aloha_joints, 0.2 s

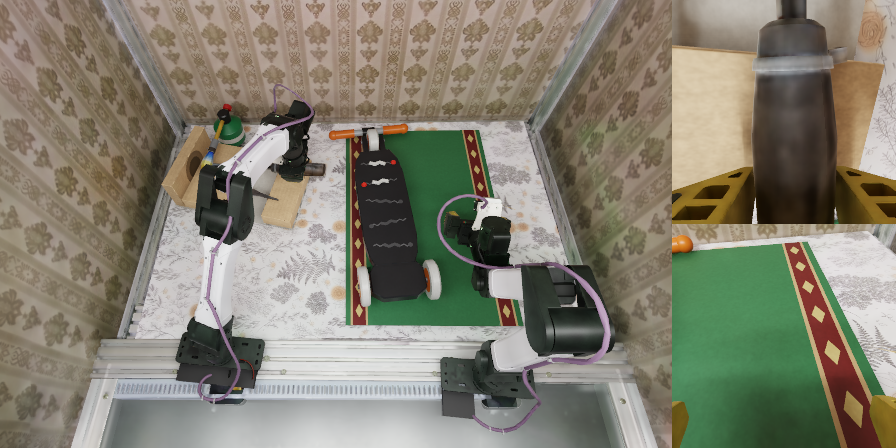R joints 5 89 20 43 5 4, 377 -287 82, 90 -2 -43, -2 -100 -1, 93. L joints -15 132 115 -58 -9 -104, 500 197 78, 29 9 -95, 96 -2 29, 37. Camera -149 -9 938, 48 7 -87, 10 -99 -3
[-0.266, 2.301, 2.005, -1.007, -0.159, -1.809, 0.40, 0.087, 1.545, 0.356, 0.747, 0.094, 0.062, 1.00]

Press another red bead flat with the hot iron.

[-0.265, 2.295, 1.993, -0.985, -0.181, -1.803, 0.00, 0.087, 1.545, 0.356, 0.747, 0.094, 0.062, 1.00]
